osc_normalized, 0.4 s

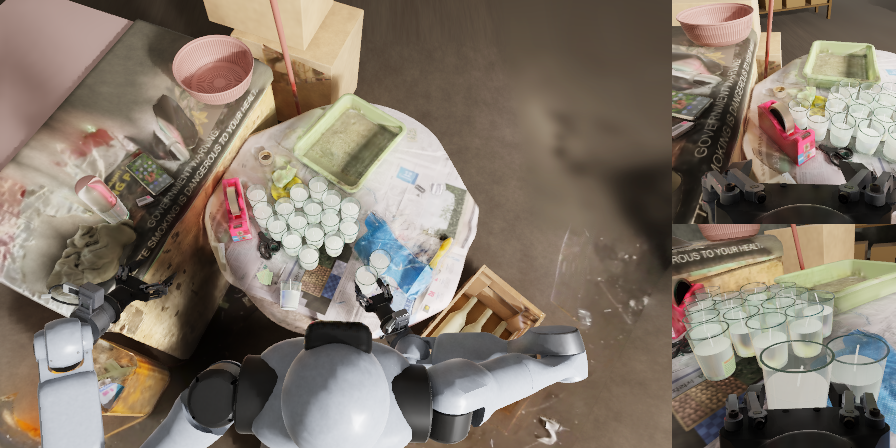R 371 -86 72, 83 41 -38, 40 -91 -9, 63. L 303 455 312, 76 -29 -58, -37 -93 -1, 90. Camera -41 9 1347, 43 0 -91, 4 -100 2

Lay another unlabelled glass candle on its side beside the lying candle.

[0.065, 0.175, 0.123, 0.102, 0.413, -0.080, -0.11, 0.000, 0.000, 0.000, 0.000, 0.000, 0.000, -1.00]
